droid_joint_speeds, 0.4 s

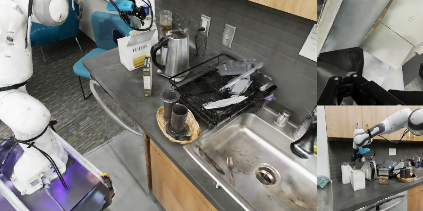R joints 3 21 10 -89 -14 124 5, 725 115 361, 29 -8 -95, -21 97 -14, 86. Camera -109 -656 851, 57 43 -70, 59 -80 0

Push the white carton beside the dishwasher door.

[0.06, 0.43, -0.03, 0.45, -0.05, -0.02, 0.01, 0.01]
